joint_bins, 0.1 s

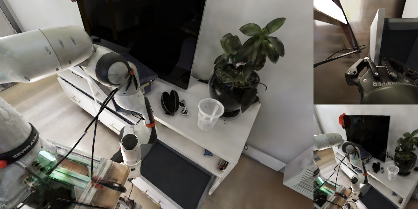R joints -28 90 -8 -97 128 171 -49, 178 -256 257, -3 1 -100, 95 -30 -4, 32. Camera -113 -480 1203, 65 22 -72, 32 -95 0

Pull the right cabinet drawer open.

129 128 127 128 130 126 127 92
